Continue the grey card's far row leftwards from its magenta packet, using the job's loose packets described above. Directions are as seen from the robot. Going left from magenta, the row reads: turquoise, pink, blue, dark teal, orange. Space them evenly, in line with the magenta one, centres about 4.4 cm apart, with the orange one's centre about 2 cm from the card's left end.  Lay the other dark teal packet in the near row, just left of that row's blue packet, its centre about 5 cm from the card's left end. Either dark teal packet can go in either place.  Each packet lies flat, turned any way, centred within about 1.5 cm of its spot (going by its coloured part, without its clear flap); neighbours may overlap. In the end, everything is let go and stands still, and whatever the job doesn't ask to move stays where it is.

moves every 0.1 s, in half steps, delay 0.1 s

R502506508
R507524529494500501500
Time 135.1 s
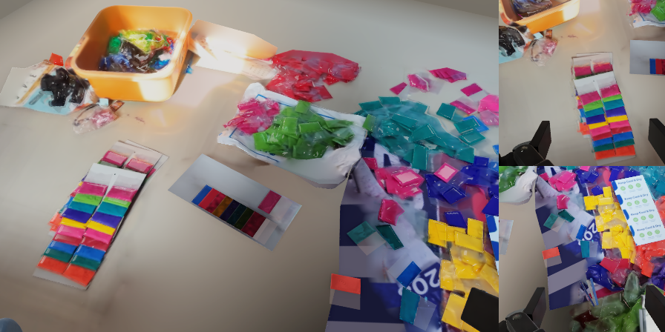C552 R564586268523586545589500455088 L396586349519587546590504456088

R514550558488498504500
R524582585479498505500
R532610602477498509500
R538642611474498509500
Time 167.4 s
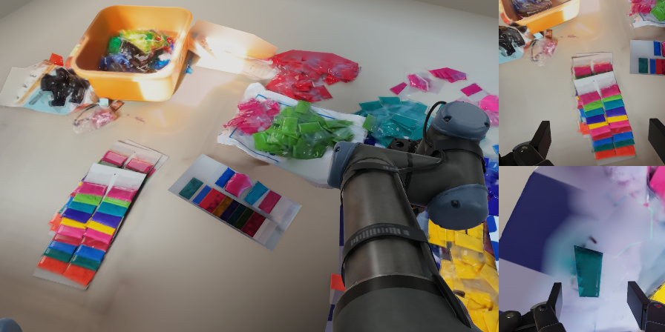C552 R583680346500600499592500539061 L396586349519587546590504456088

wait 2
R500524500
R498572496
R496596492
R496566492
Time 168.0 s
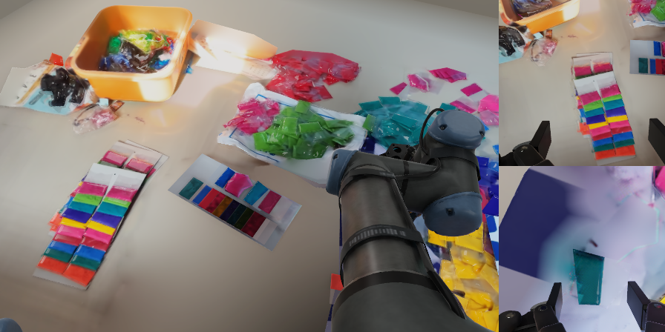C552 R583686346500600500592500539061 L396586349519587546590504456088

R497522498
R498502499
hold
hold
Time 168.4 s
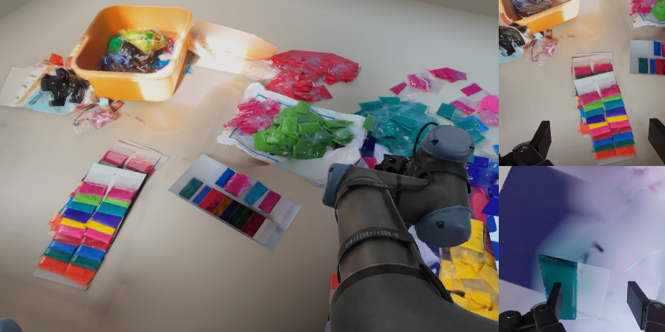C552 R583692346500600500592500539061 L396586349519587546590504456088

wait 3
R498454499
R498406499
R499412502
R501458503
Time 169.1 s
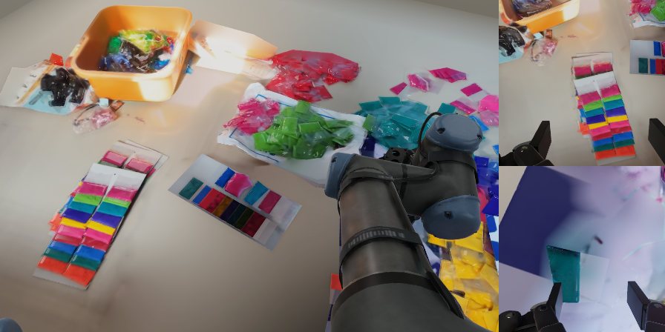C552 R583683345500600499592501539061 L396586349519587546590504456088

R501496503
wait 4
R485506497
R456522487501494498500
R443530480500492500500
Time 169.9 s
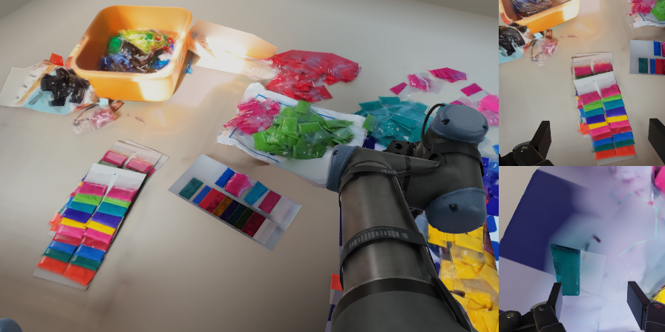C552 R581681345500600499592500539061 L396586349519587546590504456088

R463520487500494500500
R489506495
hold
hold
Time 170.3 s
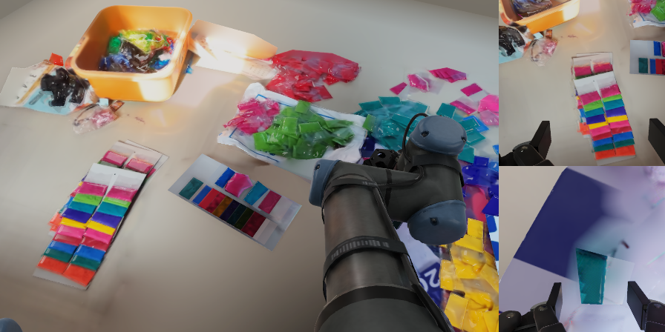C552 R575684343500600500591500542061 L396586349519587546590504456088

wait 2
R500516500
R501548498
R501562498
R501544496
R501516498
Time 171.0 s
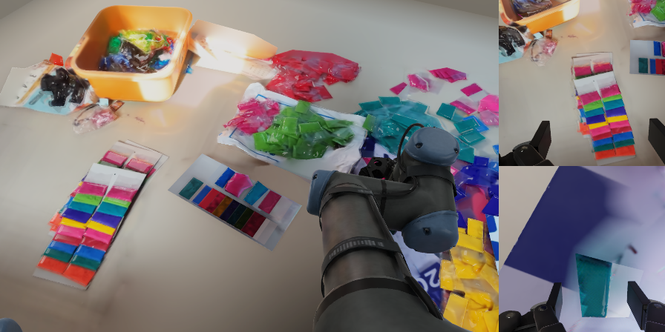C552 R575691343500600500591500542061 L396586349519587546590504456088

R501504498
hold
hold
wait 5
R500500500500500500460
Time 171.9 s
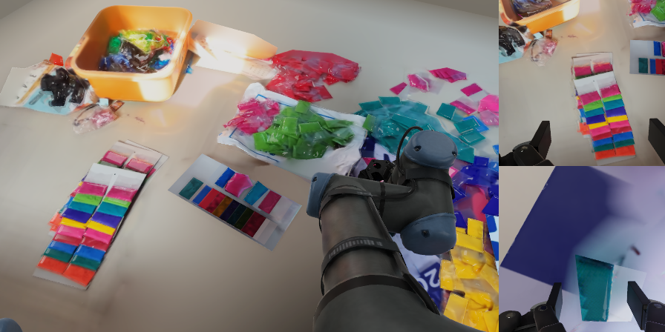C552 R575692343500600500591500542061 L396586349519587546590504456088

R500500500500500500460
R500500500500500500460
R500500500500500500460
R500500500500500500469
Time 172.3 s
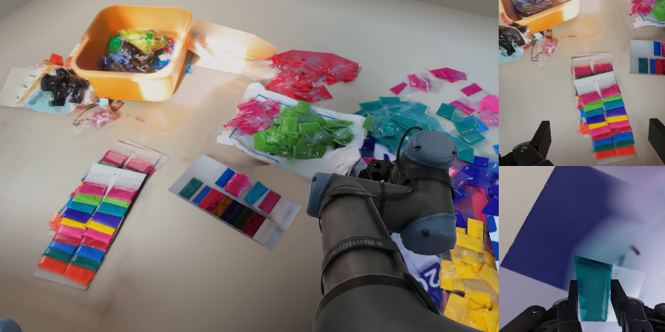C552 R575692343500600500591500542032 L396586349519587546590504456088

R500500500500500500469
R500472500500504500470
R500446500500510500490
R478408511500526500490
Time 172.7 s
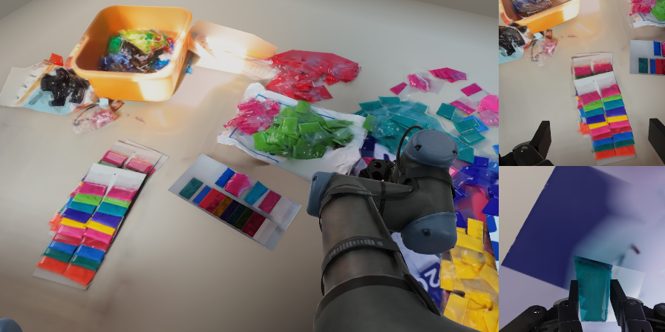C552 R575690343500600499591500540031 L396586349519587546590504456088

R457394524500536500490
R461424522501528498490
R483468510503510499490
hold
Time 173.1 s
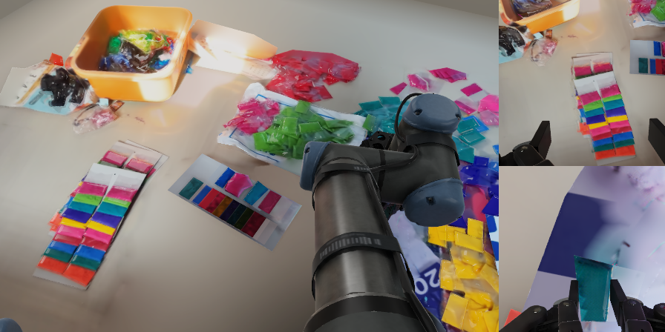C552 R570675346500600499597500524031 L396586349519587546590504456088

hold
hold
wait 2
R495498504500502500490
R485500514500506500490
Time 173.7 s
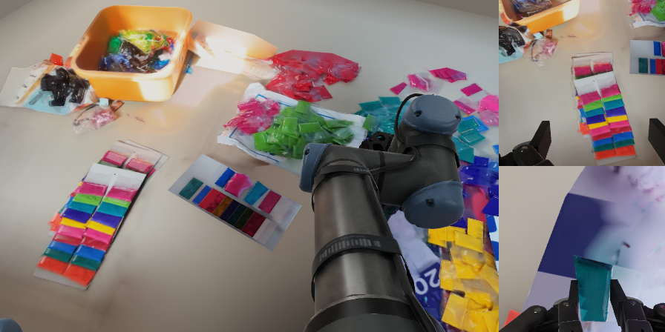C552 R570675346500600500597500525031 L396586349519587546590504456088

R468500532500510500490
R452504549500516500490
R433506563500520500490
R417508574498524499490
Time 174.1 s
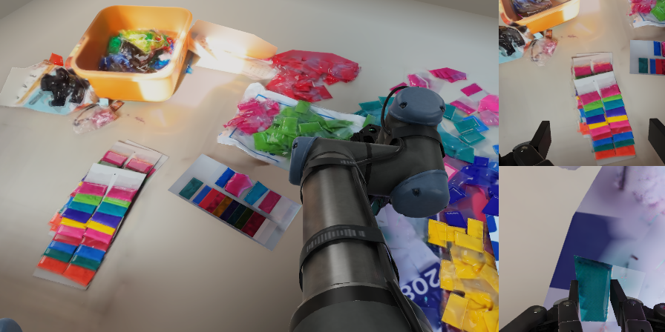C552 R564675352500600500598500517031 L396586349519587546590504456088

R401510580497526501490
R389512584499530502490
R376514585500534500490
R365516587500536500490
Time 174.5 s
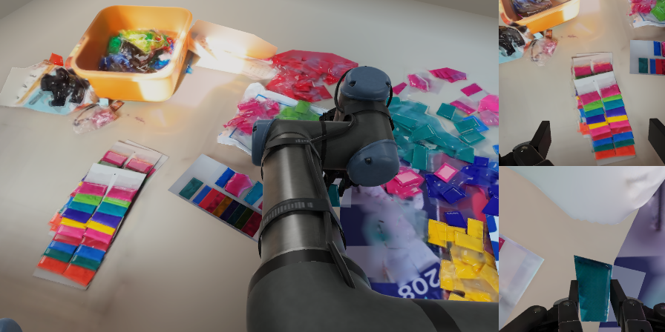C552 R546676366500600500600500500031 L396586349519587546590504456088

R357518581498536499490
R351518575500536500490
R348518565500534500490
R350518559500534500490
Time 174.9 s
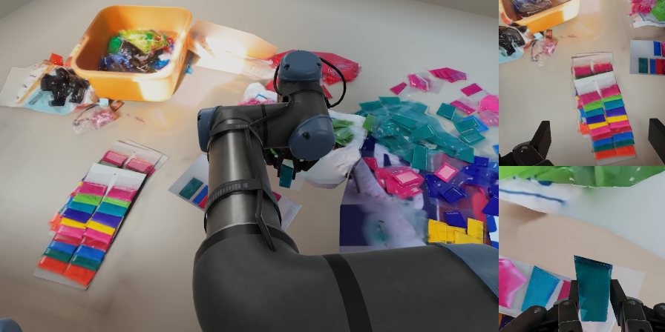C552 R520679380500600500597500477031 L396586349519587546590504456088

R354520550500532500490
R361520540500530500490
R372518531500526500490
R389516523500524500490
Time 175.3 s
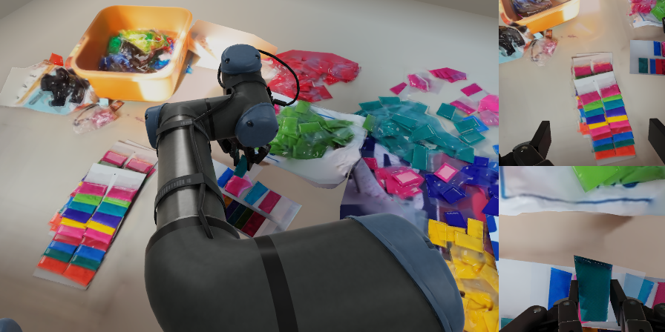C552 R494682389500600500591500458031 L396586349519587546590504456088

R408514517500520500490
R432512511498514499490
R457508507498508499490
R481506504
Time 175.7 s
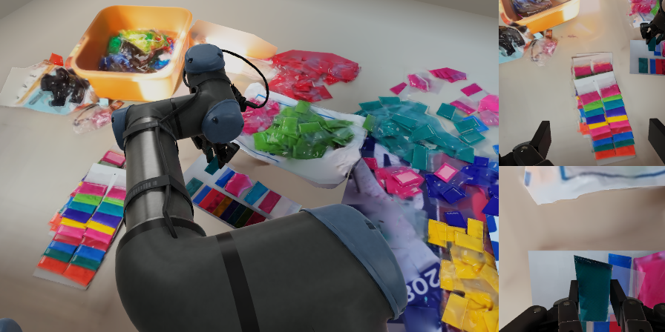C552 R479684392500600500585500447031 L396586349519587546590504456088

R493504500
R497504501
hold
hold
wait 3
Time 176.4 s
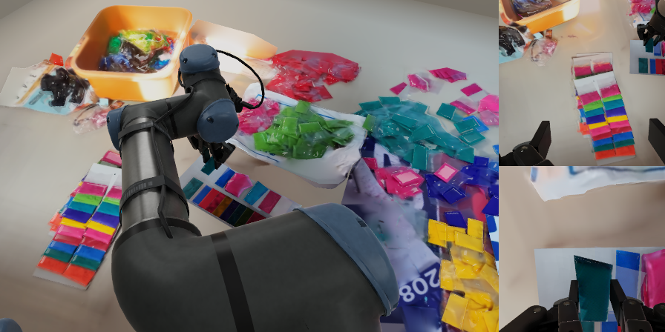C552 R477684393500600500584500446031 L396586349519587546590504456088

R500512500
R500524500
R498534499
R499524497
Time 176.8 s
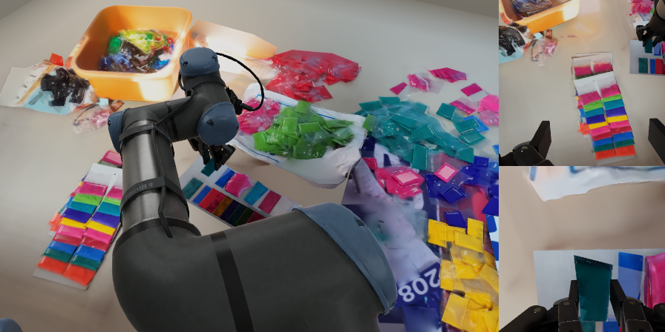C552 R477687393500600500584500446031 L396586349519587546590504456088

R499516497
R501510498
R500506500500500500518
R501502498500500500518
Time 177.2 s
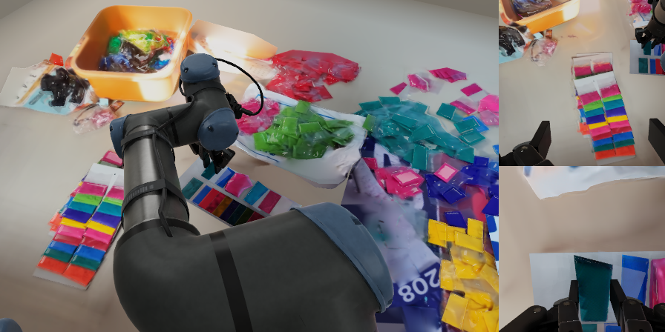C552 R477690393500600500584500446031 L396586349519587546590504456088

R501480498500504500532
R501460498500510500523
R517420485500524500512
R533396469502536501500
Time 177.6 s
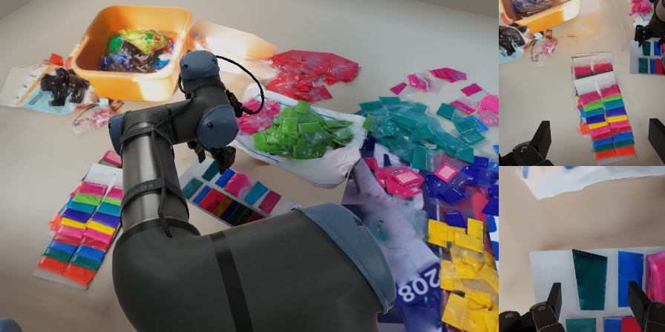C552 R477686392500600499582499443062 L396586349519587546590504456088

R531422473500528500500
R516466487500512500500
hold
hold
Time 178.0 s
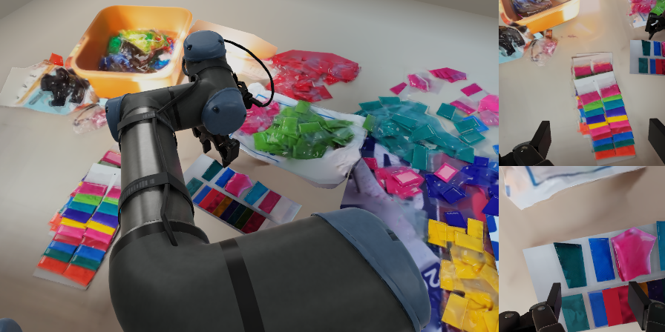C552 R481675388500600499573500432063 L396586349519587546590504456088

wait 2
R511498495500504500500
R537498484500512500500
R573496468500524500500
R611496448502536501500
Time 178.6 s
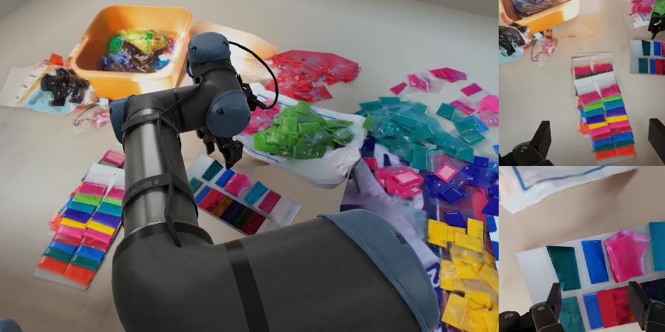C552 R485675387500600499570499429063 L396586349519587546590504456088

R637496424502546501500
R656498401500554500500
R664500378500560500500
R665504359500562500500
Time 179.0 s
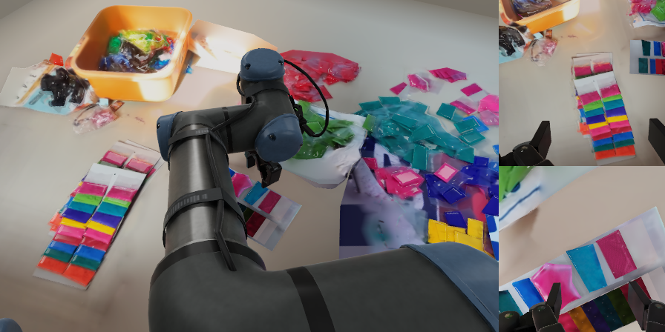C552 R510675372500600500547500412063 L396586349519587546590504456088

R658508344500562500500
R644514337500562500500
R625516336500558500500
R602516345500552500500
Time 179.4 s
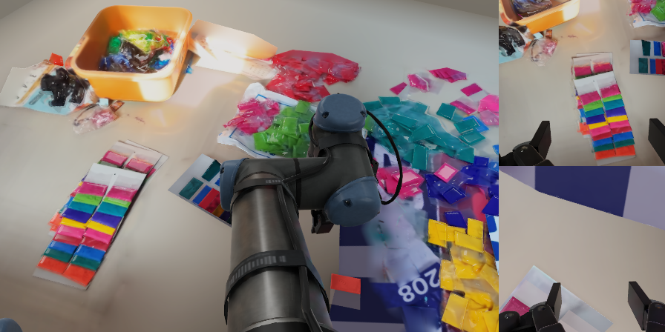C552 R538677343500600500509500400063 L396586349519587546590504456088

R579514365500544500500
R555512395500534500500
R531508434500522500500
R513504470500510500500
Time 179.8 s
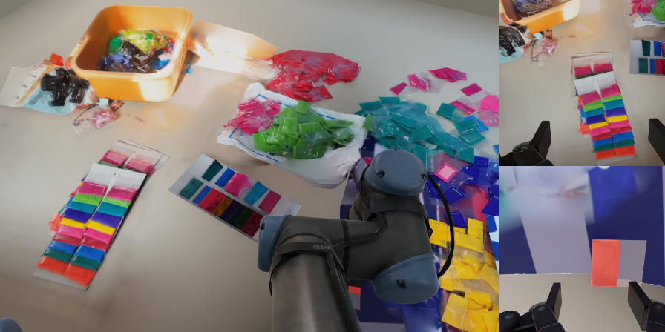C552 R552679320500600499483499401063 L396586349519587546590504456088

R503500492
hold
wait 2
R500526500
R499574494
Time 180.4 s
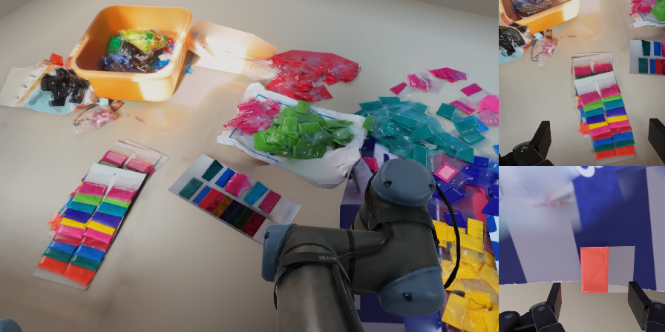C552 R553680318500600500480500402063 L396586349519587546590504456088

R500594490
R500562490
R499520497
hold
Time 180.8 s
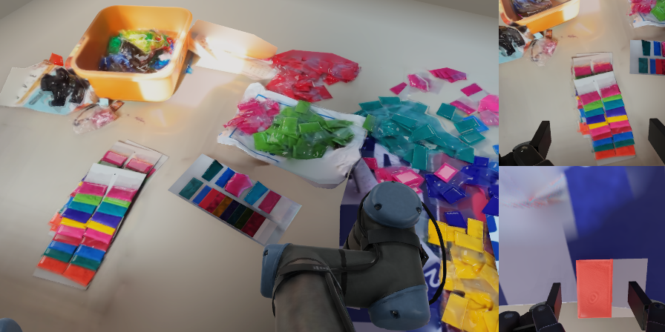C552 R553691317500600500480500402063 L396586349519587546590504456088

hold
hold
R500502500500500500460
R500500500500500500460
R500500500500500500460
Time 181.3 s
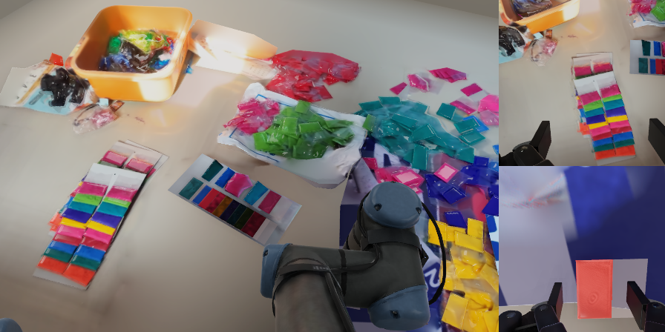C552 R553692317500600500480500402052 L396586349519587546590504456088

R500500500500500500460
R500500500500500500467
R500500500500500500468
R500474500500494500468
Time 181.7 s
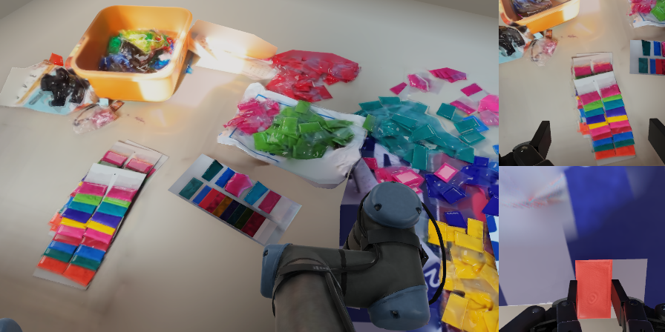C552 R553692317500600500480500402033 L396586349519587546590504456088

R500446500500490500490
R483408518502474501490
R466394535503464499490
R468424532503472499490
